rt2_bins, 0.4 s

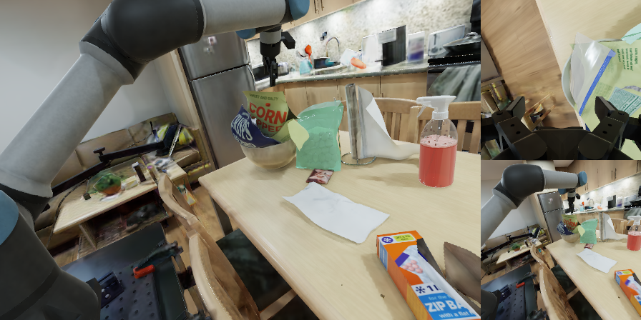R 792 468 356, 8 46 -88, -36 -81 -46, 85. Camera 229 -387 457, 35 86 -38, 86 -46 -24

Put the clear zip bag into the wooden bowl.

1 128 128 128 128 128 128 0
